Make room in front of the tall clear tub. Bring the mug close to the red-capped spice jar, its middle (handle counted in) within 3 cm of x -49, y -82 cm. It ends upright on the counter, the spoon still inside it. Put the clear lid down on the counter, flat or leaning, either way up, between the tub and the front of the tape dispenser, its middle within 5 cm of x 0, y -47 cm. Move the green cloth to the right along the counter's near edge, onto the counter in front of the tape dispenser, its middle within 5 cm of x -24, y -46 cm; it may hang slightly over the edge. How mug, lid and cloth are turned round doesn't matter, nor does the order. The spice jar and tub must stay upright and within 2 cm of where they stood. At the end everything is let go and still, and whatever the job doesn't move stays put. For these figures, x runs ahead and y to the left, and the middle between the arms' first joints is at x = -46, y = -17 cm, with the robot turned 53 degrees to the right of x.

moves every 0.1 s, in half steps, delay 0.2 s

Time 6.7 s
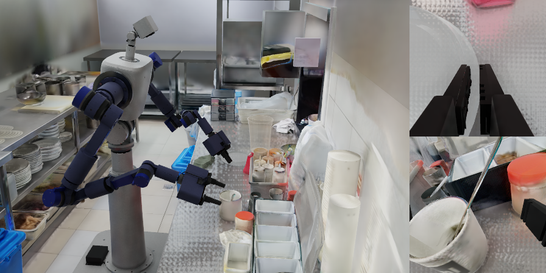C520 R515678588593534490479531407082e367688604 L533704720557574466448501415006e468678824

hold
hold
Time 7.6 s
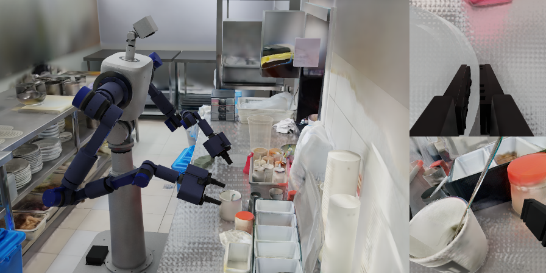C520 R515678588593534490479531407082e367688604 L533706719557574464447500415011e468678825

hold
L498478502
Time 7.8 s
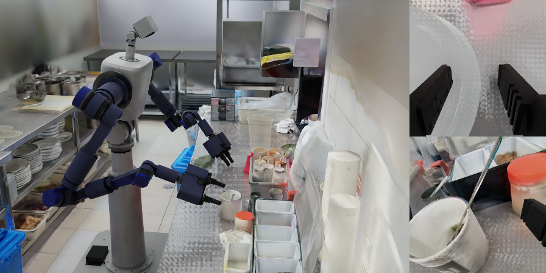C520 R515678588593534490479531407082e367688604 L533706719557574464447500415034e468678825

L496456502
L474448505
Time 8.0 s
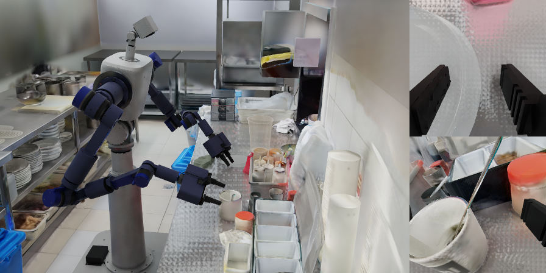C520 R515678588593534490479531407082e367688604 L532705719557574465447500415036e469678825

L453448509
L447454512
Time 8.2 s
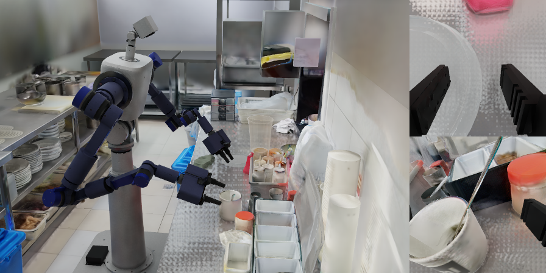C520 R515678588593534490479531407082e367688604 L531700720557574465447501415036e469677825

L447458510
L470478505
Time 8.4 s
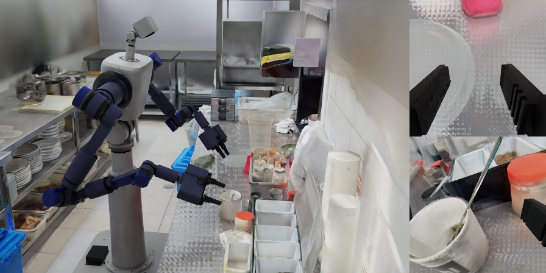C520 R515678588593534490479531407082e367688604 L526695721557574464447500415036e469677824

L492496501
hold
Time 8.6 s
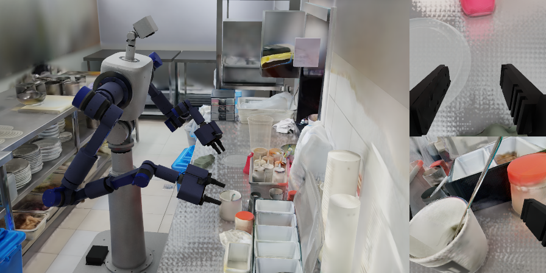C520 R515678588593534490479531407082e367688604 L521691722557574464447500415036e468678824

hold
hold
